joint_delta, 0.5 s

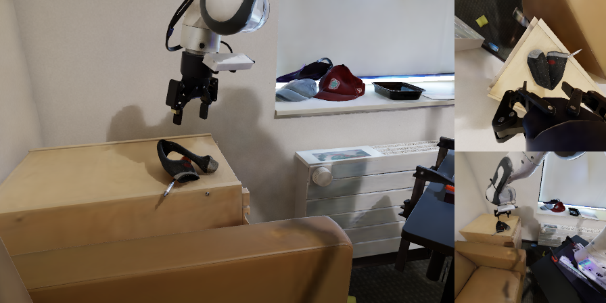R joints 36 46 -11 -90 14 144 14, 669 330 117, 15 7 -99, -4 100 7, 90. Camera 83 883 341, 61 -71 -35, -76 -64 -1

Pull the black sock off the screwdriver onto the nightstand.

R489570511550512518502500
